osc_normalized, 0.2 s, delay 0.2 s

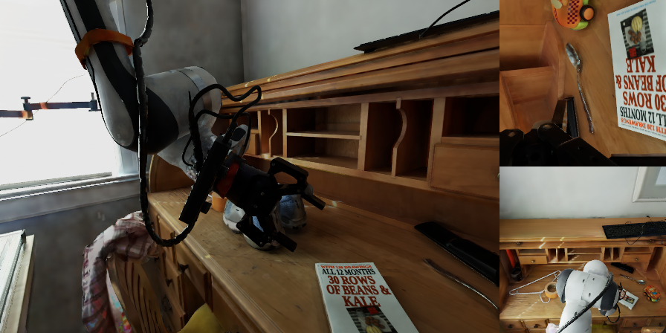R 478 -325 122, 43 -76 -50, -27 42 -87, 84. Camera 191 -556 298, 59 78 -20, 79 -61 -4

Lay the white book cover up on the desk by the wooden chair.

[0.001, -0.003, -0.008, 0.004, -0.003, -0.005, -0.99]
